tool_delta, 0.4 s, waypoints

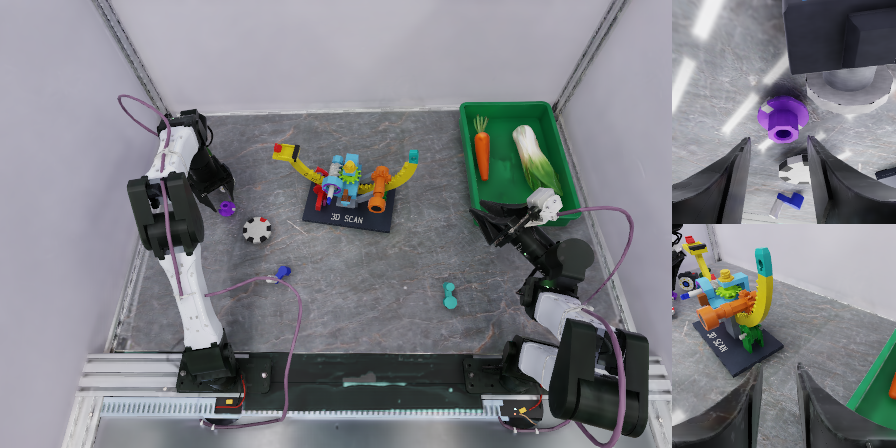R 262 746 441, -63 -15 76, 77 0 64, 24. L -328 902 567, -1 100 1, 80 0 60, 43. Camera 948, -4 88 48, 100 4 0

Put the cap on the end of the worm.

R499499500500500500499 L498504510501499499499
